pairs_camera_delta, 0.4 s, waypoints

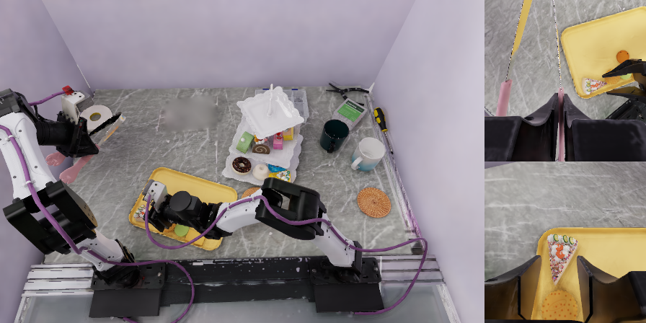R -276 148 920, -92 -12 38, 31 -81 50, 46. L -392 -35 819, 49 -3 87, 80 41 -44, 5. Camera 941, 2 -53 -85

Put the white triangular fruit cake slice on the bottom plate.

R: position x=-9 y=+21 z=+38 rotation rx=+0.9 ry=-3.0 rz=+1.9 grip=-1 | L: position x=+0 y=+0 z=+0 rotation rx=+0.1 ry=+0.1 rz=+0.1 grip=-5
